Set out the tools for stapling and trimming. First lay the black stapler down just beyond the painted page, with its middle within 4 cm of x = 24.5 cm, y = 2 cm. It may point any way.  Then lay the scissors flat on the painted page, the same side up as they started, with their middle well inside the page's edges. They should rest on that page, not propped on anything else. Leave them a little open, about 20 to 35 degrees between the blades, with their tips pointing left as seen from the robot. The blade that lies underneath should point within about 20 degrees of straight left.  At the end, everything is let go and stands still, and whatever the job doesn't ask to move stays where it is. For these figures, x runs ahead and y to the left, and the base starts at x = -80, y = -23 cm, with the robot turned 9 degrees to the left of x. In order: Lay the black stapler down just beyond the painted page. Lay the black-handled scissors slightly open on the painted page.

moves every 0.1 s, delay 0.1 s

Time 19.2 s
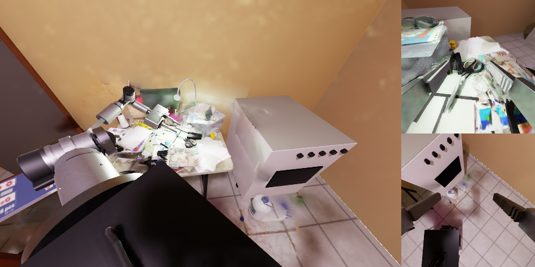C542 R652590270533586538575501434092e611588232 L461626403585550484481500402064e378594349 E542542

L510509506500498498500e506507500
L533530518499494493500e523522503
L555544522498493491500e539530507
L552535514499496493500e536523507
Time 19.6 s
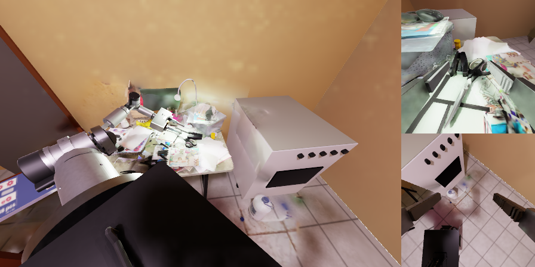C542 R652590270533586538575501434092e612588232 L473638409589543489488499401064e384599350 E542542

L526512506500498497500e517509504
L506501502
hold
hold
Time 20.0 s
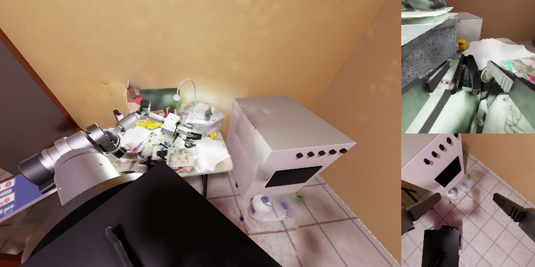C542 R652590270533586538575501434092e611588232 L480641411591541490490500401064e391603351 E542542

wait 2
L503502500
L506505499500501500500
L507507498
L508507499
